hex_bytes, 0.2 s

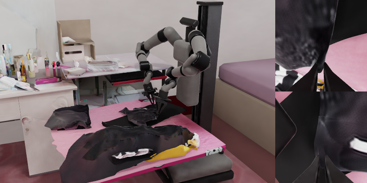R 98 759 1862, 28 93 -23, -96 25 -15, 9. L 126 752 1697, -24 94 -23, 95 28 17, 9. Camera 825, 0 34 94, 100 0 0

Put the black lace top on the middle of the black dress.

7F57FF862800800800FFF808832853800800800FFF
